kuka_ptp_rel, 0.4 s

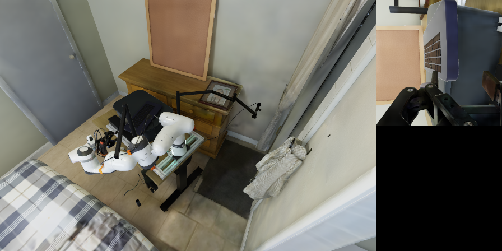R joints -68 82 -74 -89 10 71 20, -349 -300 219, -3 98 -21, 4 -21 -98, 62. Camera 652 -603 1281, -46 51 -73, 74 67 0

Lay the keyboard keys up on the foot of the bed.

PTP_REL {A1 -1.21, A2 -0.15, A3 0.27, A4 0.56, A5 -1.19, A6 0.16, A7 1.33}
GRIP(62.7)
